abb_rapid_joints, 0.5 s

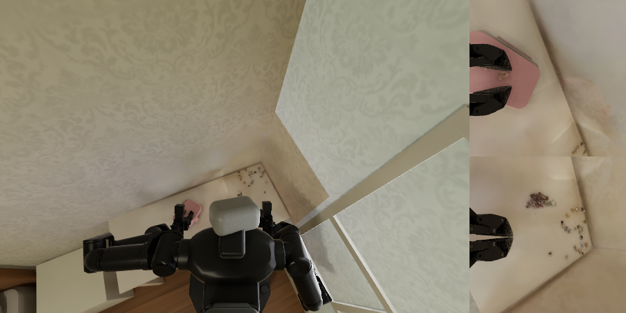R joints 33 -23 7 -147 -45 60 -39, 289 -179 81, 61 4 -79, 6 -100 0, 0. L joints 26 81 -37 -137 70 -3 50, 279 256 77, 65 -6 -75, -9 -100 1, 26. Camera -84 9 1430, 48 -2 -88, 0 -100 2
T_ROB_R: MoveAbsJ [33.4,-22.6,6.8,-146.6,-45.1,59.8,-39.5], vmax, fine, tool0;
T_ROB_R: g_MoveTo 0.0;
T_ROB_L: MoveAbsJ [25.7,81.1,-36.7,-137.4,69.7,-3.4,49.7], vmax, fine, tool0;
T_ROB_L: g_MoveTo 25.6;

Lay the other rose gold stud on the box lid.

T_ROB_L: MoveAbsJ [11.3,66.6,-36.3,-136.5,70.5,18.0,50.2], vmax, fine, tool0;
T_ROB_L: g_MoveTo 27.3;
